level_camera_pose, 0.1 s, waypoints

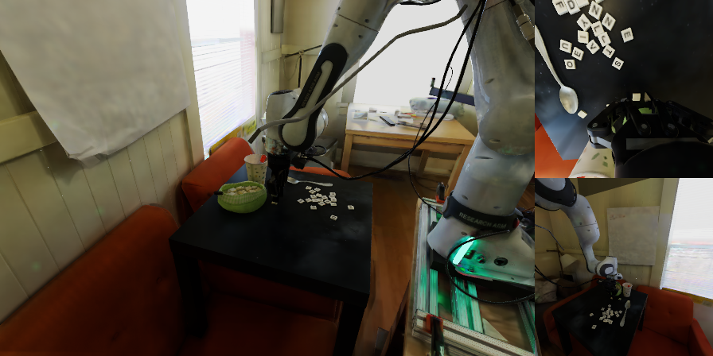R 39 489 775, 0 100 -1, -41 -1 -91, 36. Camera 518, 0 47 88, 100 0 0
R510622444500600499459499409036

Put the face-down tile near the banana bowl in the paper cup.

R508625444500600500458500409036
